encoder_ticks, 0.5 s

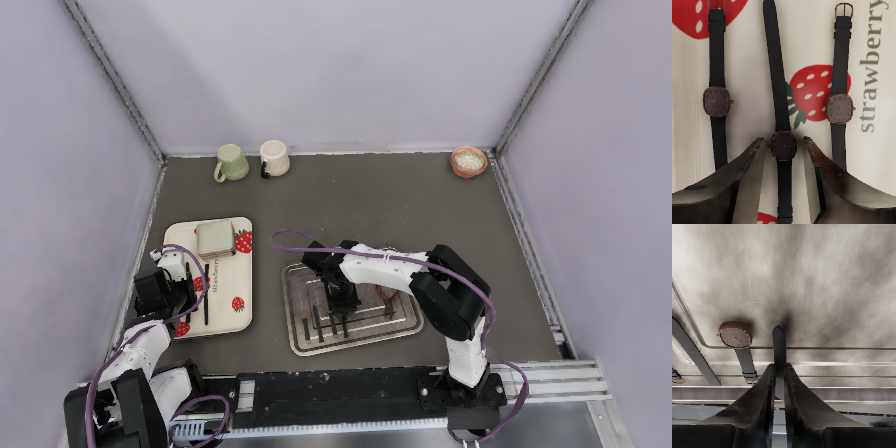R joints 51 113 73 -50 1 42, 182 -37 20, -1 0 -100, 17 -99 0, 8. L joints 18 60 14 0 7 7, 237 369 24, 69 10 -72, 14 -99 0, 31. Camera -105 -2 918, 53 -2 -85, -2 -100 1
2627,3329,2883,1474,2057,2529,8,2250,2726,2208,2048,2131,2128,31

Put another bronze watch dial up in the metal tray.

2627,3329,2883,1474,2058,2529,0,2249,2743,2204,2067,2131,2127,32
